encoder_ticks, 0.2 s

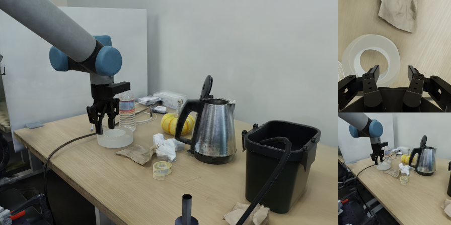R joints -176 -82 119 -127 -90 79, 460 171 68, 0 0 -100, -97 -26 0, 52. Camera -51 -628 416, 68 67 -30, 70 -72 0
51,1115,3404,600,1025,2951,52

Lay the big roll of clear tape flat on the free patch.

53,1143,3423,553,1025,2953,52
